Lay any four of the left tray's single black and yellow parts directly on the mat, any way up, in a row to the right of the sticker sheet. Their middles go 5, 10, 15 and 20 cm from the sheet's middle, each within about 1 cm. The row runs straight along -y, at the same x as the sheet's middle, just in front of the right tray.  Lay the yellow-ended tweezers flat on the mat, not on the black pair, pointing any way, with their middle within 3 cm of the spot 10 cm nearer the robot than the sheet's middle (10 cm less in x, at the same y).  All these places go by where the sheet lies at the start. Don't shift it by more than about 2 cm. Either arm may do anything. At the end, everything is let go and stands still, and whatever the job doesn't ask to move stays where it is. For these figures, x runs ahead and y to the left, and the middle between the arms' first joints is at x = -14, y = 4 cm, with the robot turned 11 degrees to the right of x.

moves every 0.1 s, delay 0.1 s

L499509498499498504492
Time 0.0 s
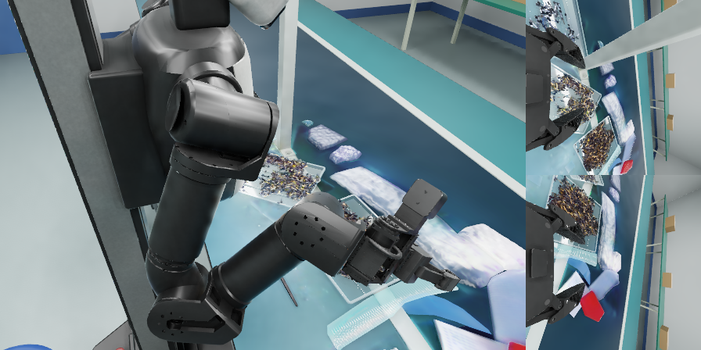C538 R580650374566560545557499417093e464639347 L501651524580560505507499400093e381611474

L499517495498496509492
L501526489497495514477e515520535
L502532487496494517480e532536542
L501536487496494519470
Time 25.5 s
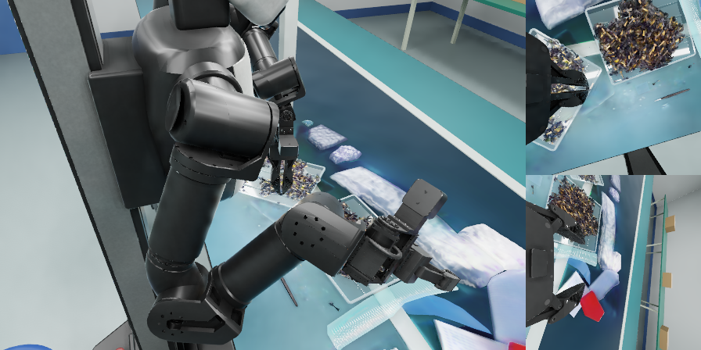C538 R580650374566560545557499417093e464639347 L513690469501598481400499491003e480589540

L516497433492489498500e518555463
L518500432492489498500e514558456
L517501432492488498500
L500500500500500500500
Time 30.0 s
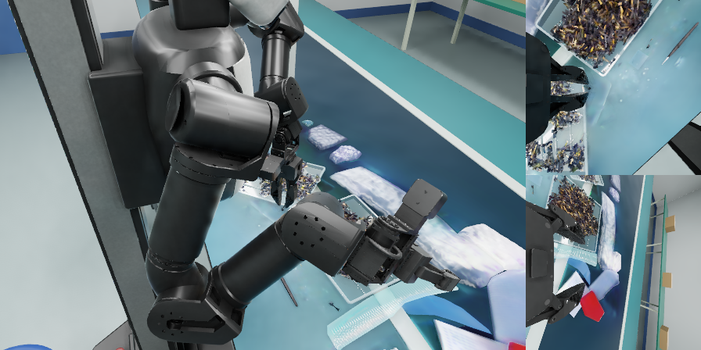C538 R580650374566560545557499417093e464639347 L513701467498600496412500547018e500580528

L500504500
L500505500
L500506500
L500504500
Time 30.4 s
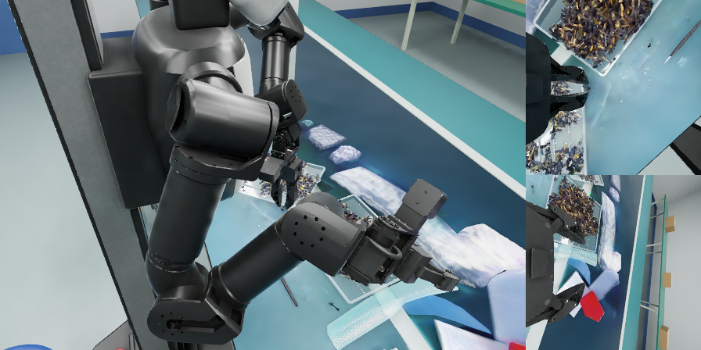C538 R580650374566560545557499417093e464639347 L513702467499600496412500547018e500581527

L500503500
L500503500
L500504500
L500504500
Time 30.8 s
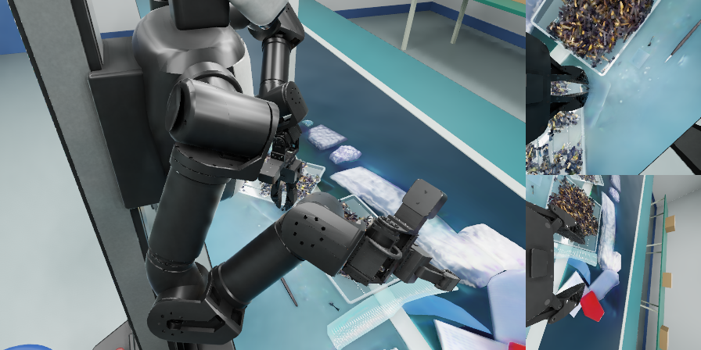C538 R580650374566560545557499417093e464639347 L513703467498600496412500547018e500581527

L501503500
L501503501
L501503501
L501504501
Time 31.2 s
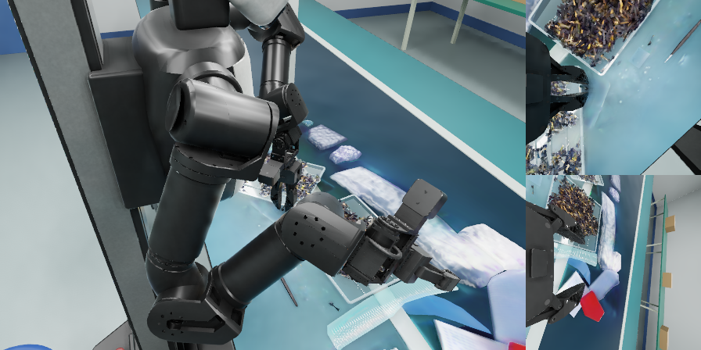C538 R580650374566560545557499417093e464639347 L513704467498600496412500547018e500582527

L501504501
L500500500
hold
hold
hold
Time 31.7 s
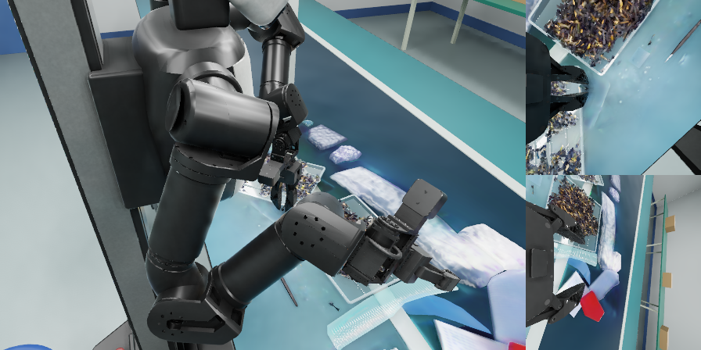C538 R580650374566560545557499417093e464639347 L513704467498600496412500547018e500582527

L500501500500500500481
L500500500500500500481
L499500500500500500488
L499500500500500500492
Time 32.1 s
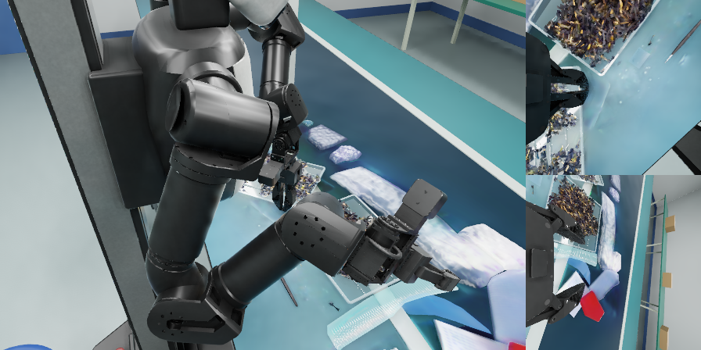C538 R580650374566560545557499417093e464639347 L513704467499600496412501547009e500582527

L500500500500500500492
L500500500500500501492
L500493500
L500485500
L504465491498497499492
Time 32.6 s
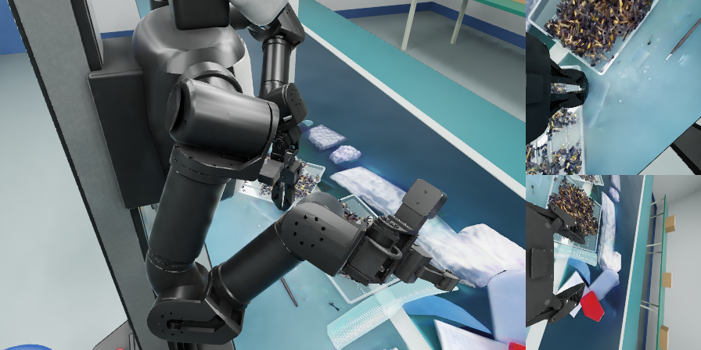C538 R580650374566560545557499417093e464639347 L512703467497600496412499547009e500582527

L507450483497493499492
L514462461493486498492
L519481445490479498492
L516495437488477500492
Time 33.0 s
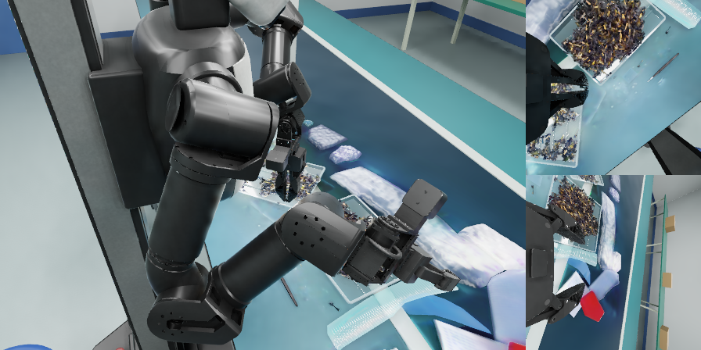C538 R580650374566560545557499417093e464639347 L515689458499600491405502532009e499582527

L517499435487477499492
L517501435488476499492e490570465
L514501436488476501492
L513501435487476501492
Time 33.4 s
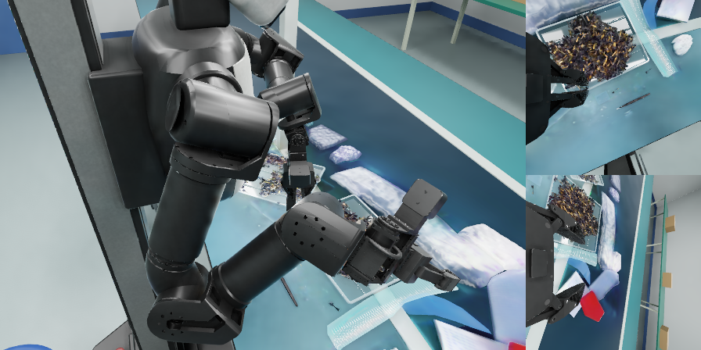C538 R580650374566560545557499417093e464639347 L523689433507597477400507498009e497606515

L514501437487476501492
L515502438488476501492
L517504440489476501492
L513518445490480502492
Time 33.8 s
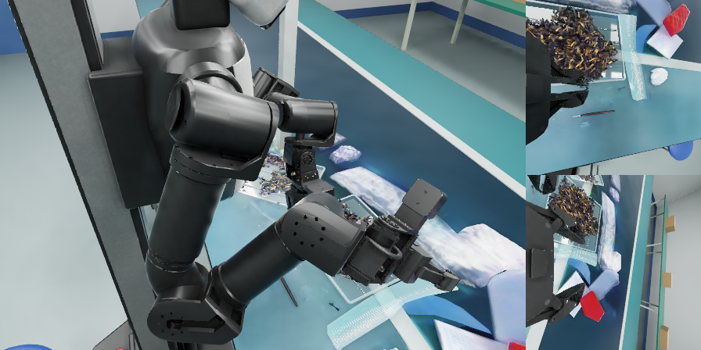C538 R580650374566560545557499417093e464639347 L529690412517593467406506468009e493624498

L510531450491483502492
L506530473496491501492e499503486
L498523488e509494500
L504512502
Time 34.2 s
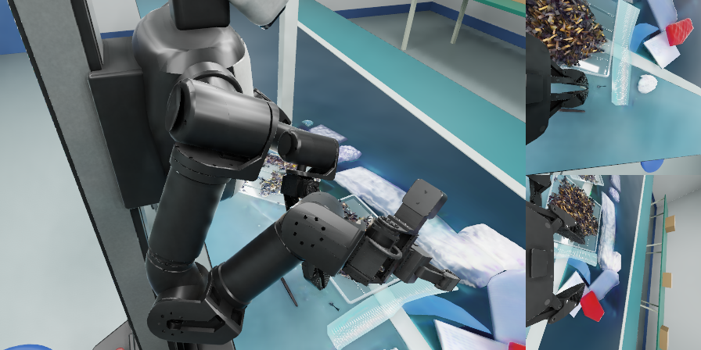C538 R580650374566560545557499417093e464639347 L533700391524589460416498446009e486632484

L502504503
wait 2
L502499500
L502499500
hold
